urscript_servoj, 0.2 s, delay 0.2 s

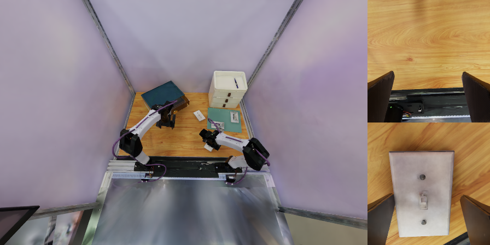R joints 46 79 40 -48 29 79, 182 -195 31, 38 -30 -87, -57 -82 3, 85. L joints -28 92 80 -65 -6 -23, 272 168 145, 24 -2 -97, -7 -100 0, 85. Camera -158 25 954, 50 1 -86, 2 -100 0
servoj([0.7980, 1.3821, 0.7011, -0.8299, 0.5040, 1.3820]) # right
rq_move(2) # right
servoj([-0.4821, 1.5987, 1.3954, -1.1334, -0.0992, -0.3952]) # left
rq_move(1) # left

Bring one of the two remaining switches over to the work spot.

servoj([0.7973, 1.3992, 0.6833, -0.7746, 0.5027, 1.3755]) # right
rq_move(0) # right
rq_move(0) # left
